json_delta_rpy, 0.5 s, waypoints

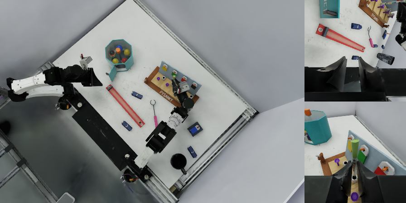R 506 -105 151, 38 92 2, 92 -38 2, 9. L 172 174 201, 67 -34 -66, 36 -63 69, 29. Camera 116 -321 1487, 15 16 -98, 72 -70 0

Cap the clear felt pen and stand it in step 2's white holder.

{"right": {"position": {"x": -0.8, "y": -3.3, "z": -6.2}, "rotation": {"roll": -0.1, "pitch": 0.7, "yaw": -0.2}, "grip": 0.00}, "left": {"position": {"x": -0.1, "y": 0.1, "z": 0.0}}}
